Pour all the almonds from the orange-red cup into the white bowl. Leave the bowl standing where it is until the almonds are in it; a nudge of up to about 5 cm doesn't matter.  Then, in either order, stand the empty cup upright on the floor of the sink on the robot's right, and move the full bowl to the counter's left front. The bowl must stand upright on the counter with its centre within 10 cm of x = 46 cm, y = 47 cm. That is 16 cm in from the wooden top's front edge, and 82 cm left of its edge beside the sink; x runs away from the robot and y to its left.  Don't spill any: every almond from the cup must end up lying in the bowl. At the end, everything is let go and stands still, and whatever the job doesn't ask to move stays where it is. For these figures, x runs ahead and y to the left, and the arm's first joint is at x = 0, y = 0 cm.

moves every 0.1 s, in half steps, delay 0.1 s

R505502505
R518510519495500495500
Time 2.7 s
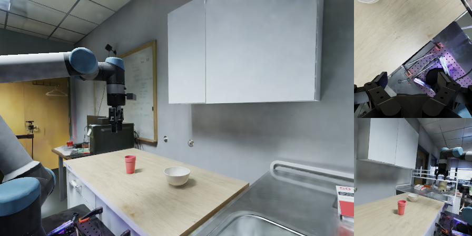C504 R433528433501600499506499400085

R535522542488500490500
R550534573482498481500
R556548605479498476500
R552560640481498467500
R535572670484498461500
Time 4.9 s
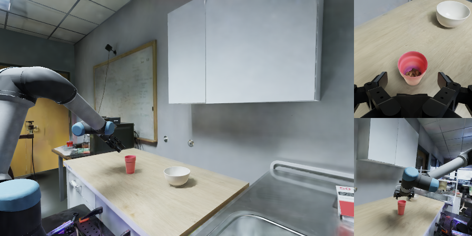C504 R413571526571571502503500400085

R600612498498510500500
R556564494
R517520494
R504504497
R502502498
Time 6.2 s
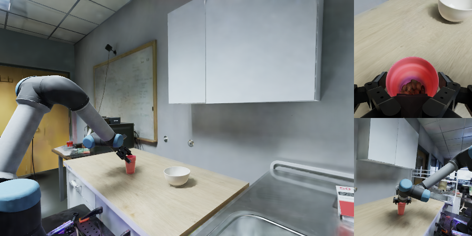C504 R426587526571571498498499400077

R500498500500500500460
R500498500500500500460
R500498500502500500460
R500488500502500500460
R500476500
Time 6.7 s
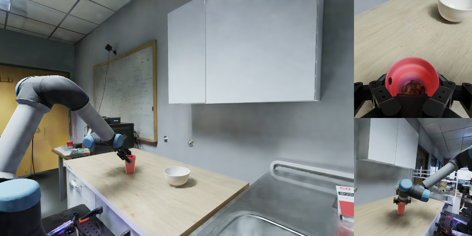C504 R426587526571571498498500400067

R515448493
R530430486
R541414479
R539416480
R524444489
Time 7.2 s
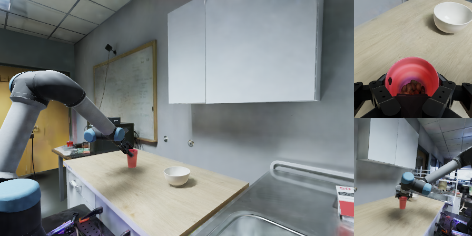C504 R431575523571571498498500400067

R512474498
R501496504
R501496504
hold
hold
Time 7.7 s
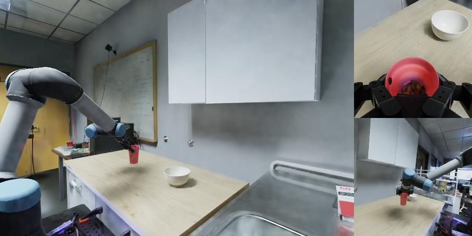C504 R434569522571571499498500400067

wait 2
R504504499499500504490
R518512496500504510490
R537524490500508520490
R558534484502514528490
R573542477502518538490
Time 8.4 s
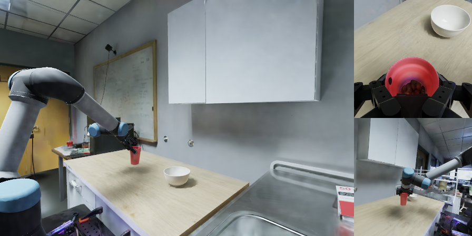C504 R437572521565576497495500400067

R584544470505524546490
R588542461509528553490
R589538455514534556490
R588528451516536558490
R586516451520540559490
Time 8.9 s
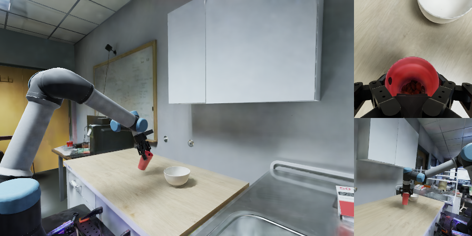C504 R456581514530595493475501403067

R582500450524542558490
R580488451526544556490
R576476454527542550490
R573470458527538543490
R564464464526536537490
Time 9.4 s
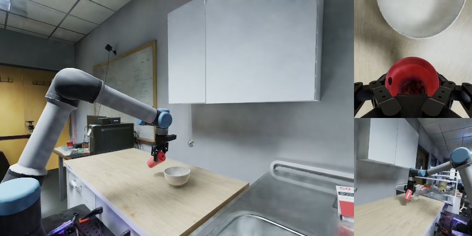C504 R474579503487599509445501417067

R557466468523530532490
R544472475517524523490
R529482484511514514490
R513492493505508505490
R504498499
